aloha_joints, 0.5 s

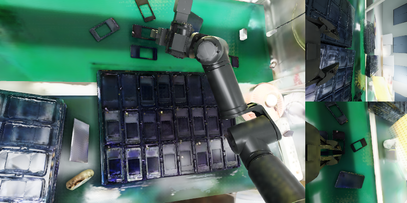R joints -36 -23 12 -66 -67 53 -47, 603 -367 29, 45 -22 -87, -44 -90 0, 17. L joints -6 20 33 -116 -25 56 -77, 482 448 219, 76 -30 -58, -37 -93 -1, 92. Camera 341 80 845, 3 -37 -93, -37 -87 33
[-0.104, 0.346, 0.572, -2.024, -0.442, 0.969, -1.344, 1.00, -0.628, -0.404, 0.211, -1.144, -1.163, 0.927, -0.826, 0.18]

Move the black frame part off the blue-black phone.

[-0.104, 0.346, 0.572, -2.024, -0.442, 0.969, -1.344, 1.00, -0.634, -0.400, 0.224, -1.118, -1.140, 0.910, -0.801, 0.00]
